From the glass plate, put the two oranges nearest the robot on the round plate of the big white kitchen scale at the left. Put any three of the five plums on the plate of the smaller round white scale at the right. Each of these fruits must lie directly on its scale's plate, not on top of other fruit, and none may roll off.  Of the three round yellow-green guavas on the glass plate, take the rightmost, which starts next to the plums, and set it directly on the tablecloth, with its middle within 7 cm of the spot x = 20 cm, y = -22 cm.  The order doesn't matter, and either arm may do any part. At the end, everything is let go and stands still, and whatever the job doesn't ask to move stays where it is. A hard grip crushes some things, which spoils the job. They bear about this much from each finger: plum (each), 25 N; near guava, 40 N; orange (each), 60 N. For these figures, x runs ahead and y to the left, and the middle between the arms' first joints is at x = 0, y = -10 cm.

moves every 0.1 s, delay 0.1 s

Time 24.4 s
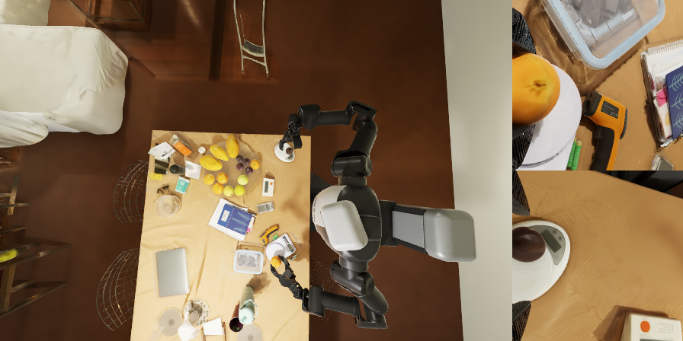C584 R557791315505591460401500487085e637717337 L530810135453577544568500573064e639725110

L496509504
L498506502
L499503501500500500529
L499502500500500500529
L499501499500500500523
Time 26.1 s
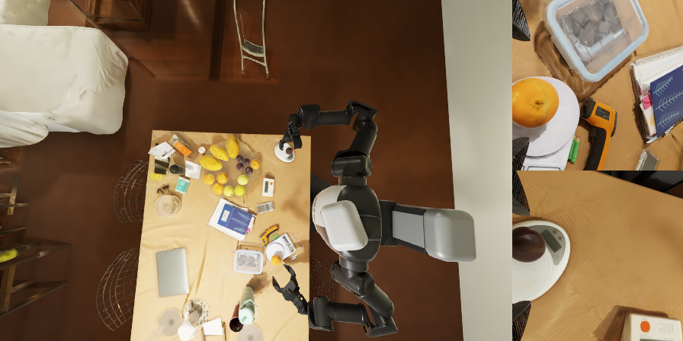C584 R557791315505591460401500487085e637717337 L532788121453576545569499573093e643717108

L496470463
L495470464
L495470464
L497482477
L498494491
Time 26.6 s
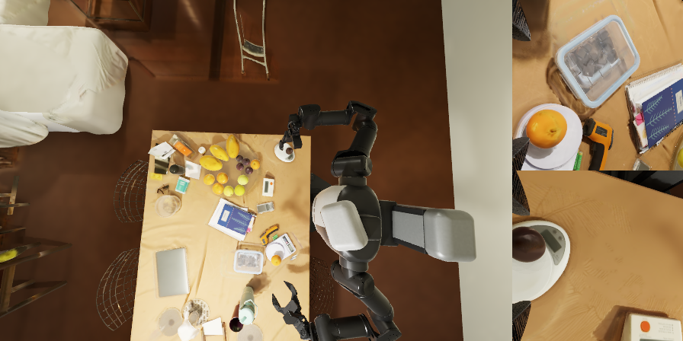C584 R557791315505591460401500487085e637717337 L530776107453576544568500573093e641714105

hold
hold
R496501498499502501500e500502499
R487502492497507503500e501506497
R475503485494514506500e501512493
R463504480491519508500e501517490
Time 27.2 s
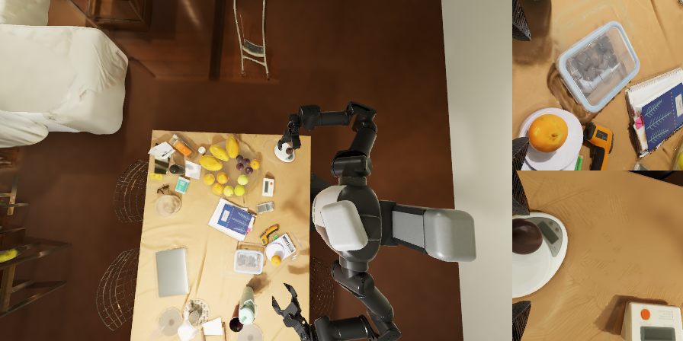C584 R551791312496590456400495499085e637720335 L530776107453576544568500573093e641714105

R454504479488524508500e498522487
R448504480487527509500e497526485
R445505482487529508500e495529482
R446507485488530506500e492530480
R448508487489530505500e490530479
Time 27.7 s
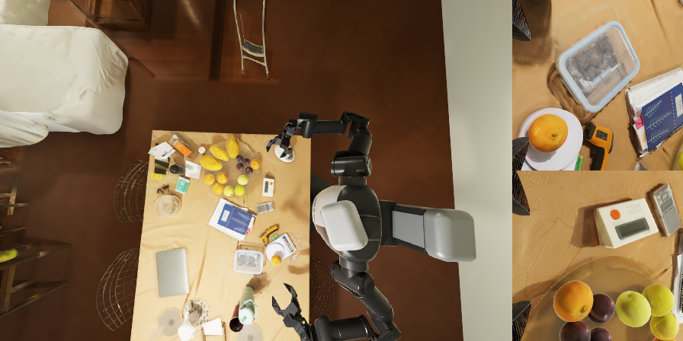C584 R524795305459577451415487551085e635732327 L530776107453576544568500573093e641714105

R454510487489528503500e488529478
R462512486491525501500e486527478
R470513485493522499500e485525479
R477512483494517498500e485521481
R483510484495513497500e485517485
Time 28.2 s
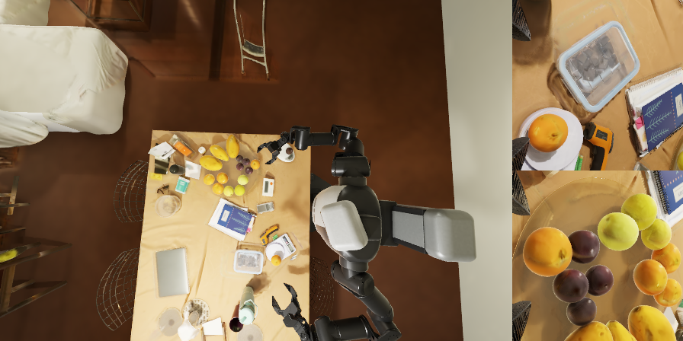C584 R505803300439571466449497586085e629745317 L530776107453577544568500573093e641714105

R488507487496509498500e488512488
R492503491498505499500e493507493
R497502496e497503497
R498499497
hold
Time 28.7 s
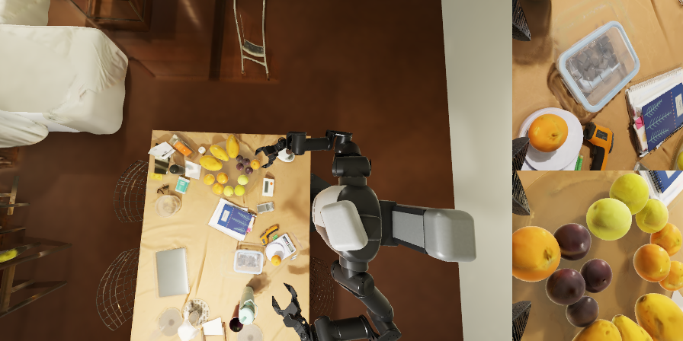C584 R503804298438572468454500589085e625749314 L530776107453577544568500573093e641714105

hold
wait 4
R499506498
R497511496
R497514495
R497510497
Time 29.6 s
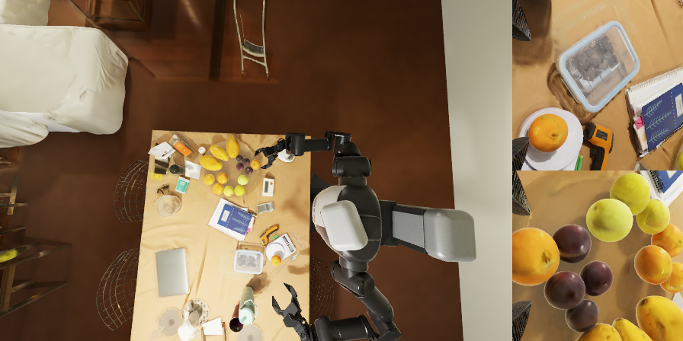C584 R502808296438571468454500589085e624749313 L530776107453577544568500573093e641714105

R496510498
R494511498
R494513497
R494514497
R494514497
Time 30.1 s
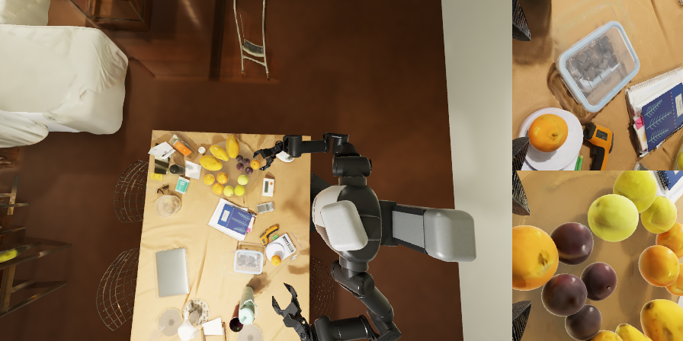C584 R499813294438571468454500589085e622751311 L530776107453577544568500573093e641714105

R494513497
R494513497
R494514497
R497509498
R499503500500500500494
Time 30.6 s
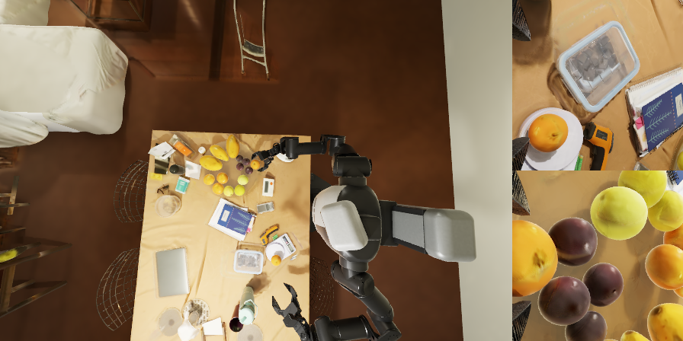C584 R496819293438571468454500589084e619752310 L530776107453577544568500573093e641714105

R499500501500500500494
R500500501500500500487
R500500501500500500487
R501501501500500500487
R501501501500500500487
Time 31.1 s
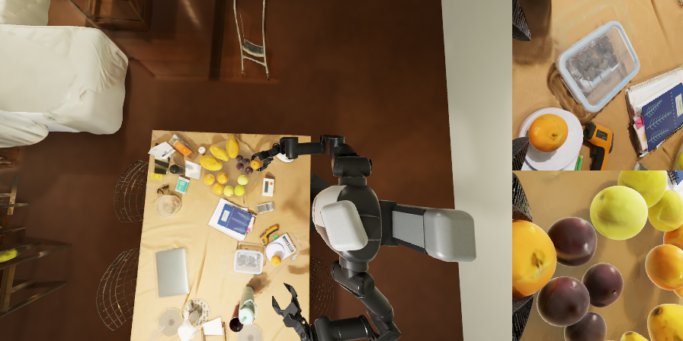C584 R496819293437571468454500589071e619753310 L530776107453577544568500573093e641714105

R501501501500500500487
R501501501500500500487
R501501501500500500487
R501501501500500499494
R500501500500500499494
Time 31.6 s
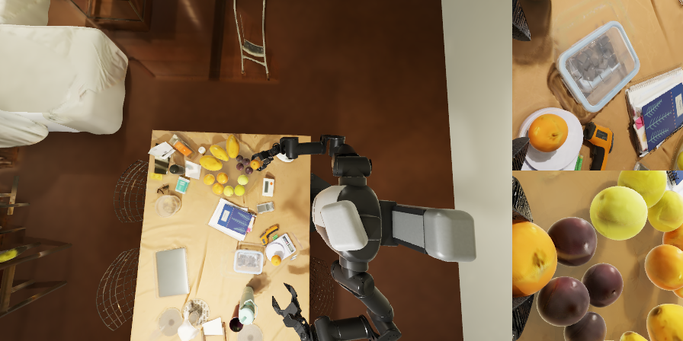C584 R496819293437571468454500589068e619752310 L530776107453577544568500573093e641714105

R500486500500500500494
R500471500500500500504
R498459497
R496455495
R499458487
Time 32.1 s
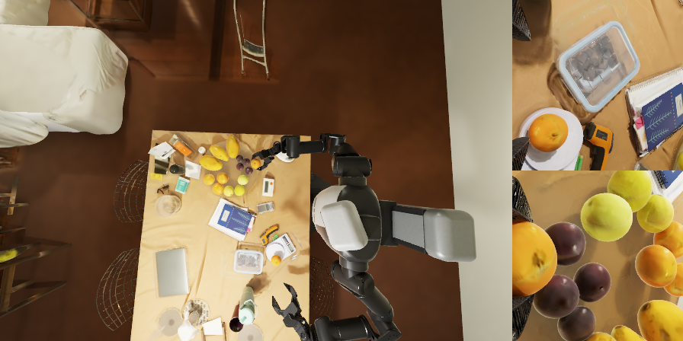C584 R498806292439573468455501589068e619751312 L530776107453577544568500573093e641714105

R500460481
R498474486
R496487494
R498496499
R498496499
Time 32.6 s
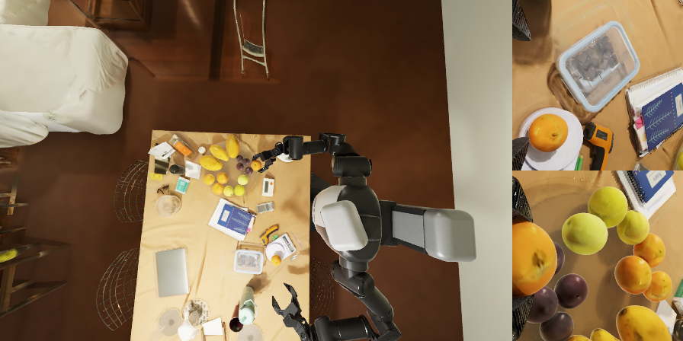C584 R498798289438572468454501589068e618751312 L530776107453577544568500573093e641714105

R498496499
R498496498
R498497498
R498498499
hold
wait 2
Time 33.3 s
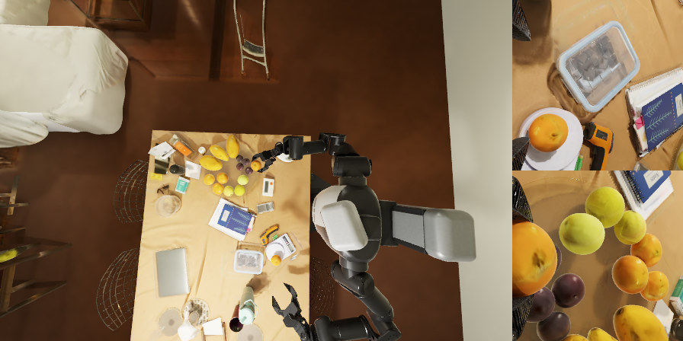C584 R497797288438571468454500589068e617752312 L530776107453577544568500573093e641714105

R499501495e499501499
R496502483498497501500e495502497
R494504464496493501500e490505495
R492507447494491501500e485507492
R490506431492488501500e480509488
R491505418491486501500e475509486
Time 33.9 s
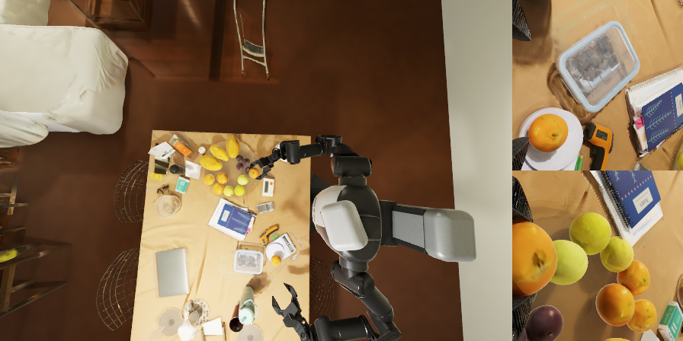C584 R493799268441567455444506583068e612754309 L530776107453577544568500573093e641714105

R494502407491484503500e472509485
R501499398491481503500e471508483
R509498393492479503500e467507481
R516494392492478504500e466505481
R525494394493478503500e465503480
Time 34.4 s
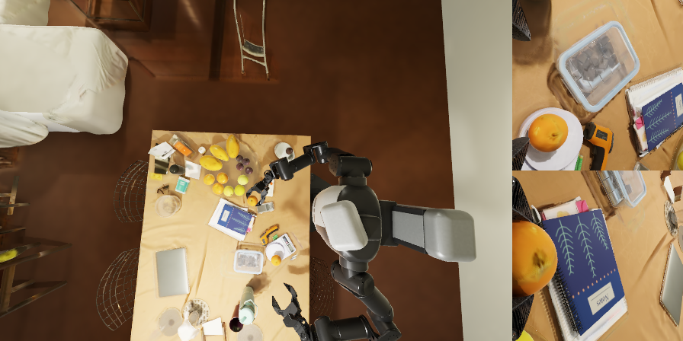C584 R495797211459552425417513554068e595757299 L530776107453577544568500573093e641714105

R533495400495478504500e465501480
R540496407497477505500e466498481
R546501419499477504500e468496482
R548504431500479505500e470495483
R548508444501481505500e474494485
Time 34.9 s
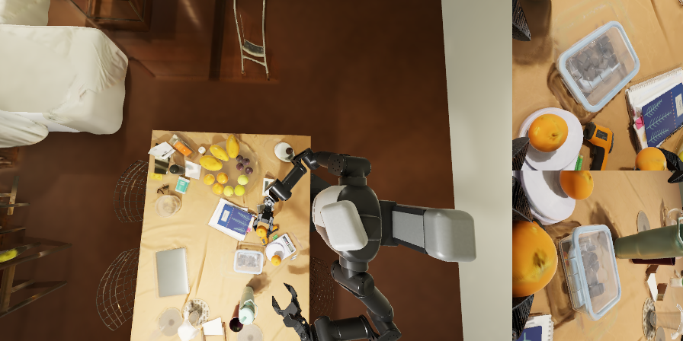C584 R516796168486546412402506518068e580757291 L530776107453577544568500573093e641714105

R545512457502483504500e477493487
R538513468502485504500e479493489
R531513477502488504500e483494491
R523511486503491503500e488496493
R514507493502495501500e493497496
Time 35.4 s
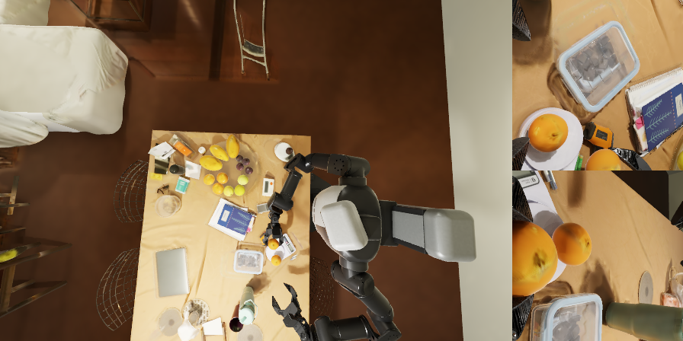C584 R531800155502548412400500498068e572754286 L530776107453577544568500573093e641714105

R505503498e497499498
R501503500
hold
hold
hold
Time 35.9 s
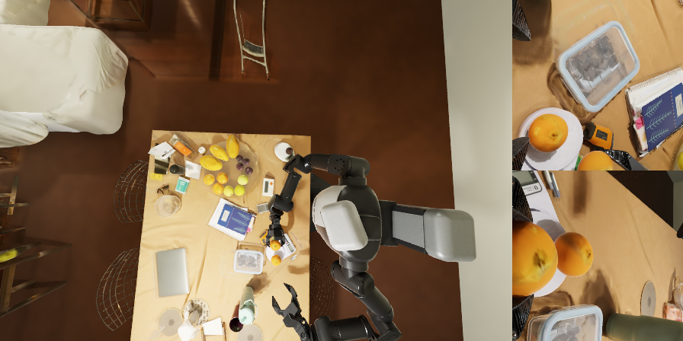C584 R532801154503549413400500496068e571754284 L530776107453577544568500573093e641714105

hold
R502505496
R502508491
R503510489
R502511489
R502508494
R502507494e493497495
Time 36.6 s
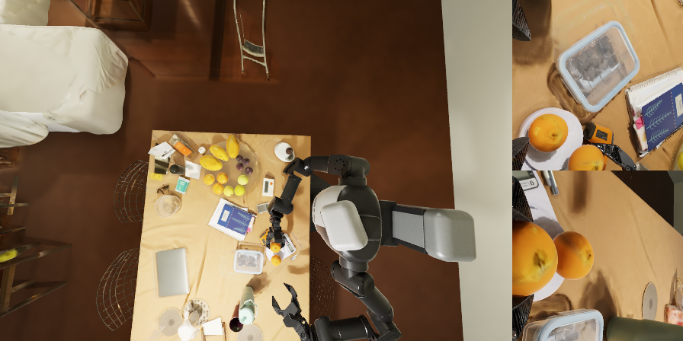C584 R533805149504548413400500496068e570754280 L530776107453577544568500573093e641714105

R501509491e492496493
R501510489
R502510489
R501506494
R500505498
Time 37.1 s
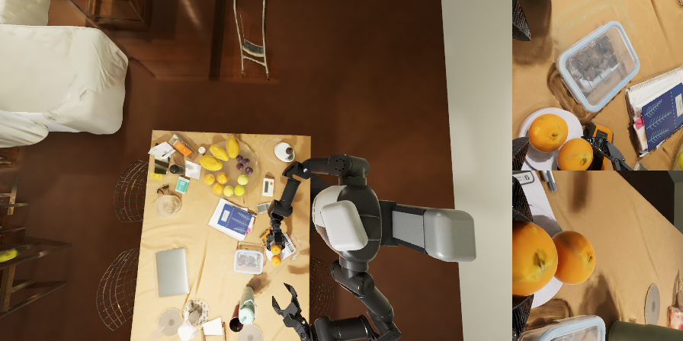C584 R534809145504548413400500496068e568753277 L530776107453577544568500573093e641714105

R500505500
R501504500500500500525e495497501
R501503500500500500525e495497501
R499503502501500500520
R499503503501500500508
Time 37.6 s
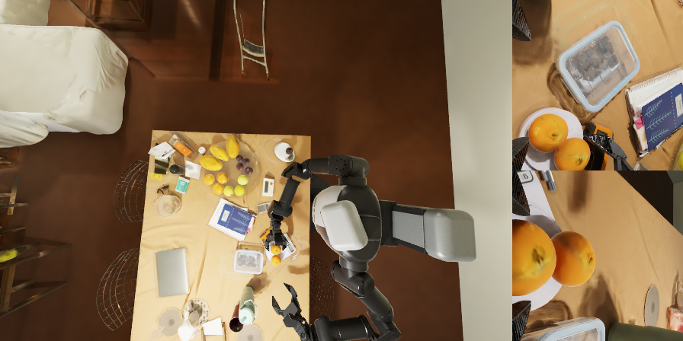C584 R534810144504548412400500496091e567753277 L530776107453577544568500573093e641714105

R499502502
R499502502
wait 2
R499485517
R499469533
R493459538
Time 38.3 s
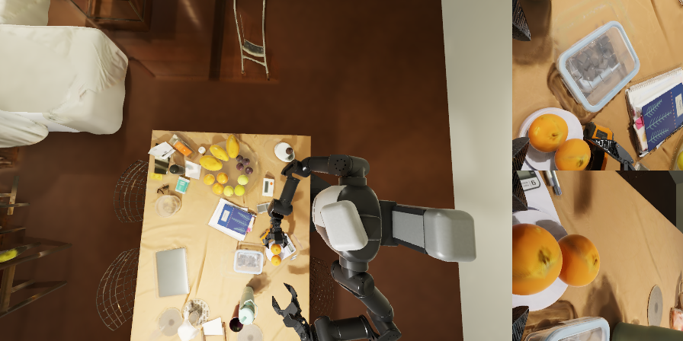C584 R534805152504549413400501496092e567752283 L530776107453577544568500573093e641714105

R493458537
R489459539
R486460539
R483461539
R482463539
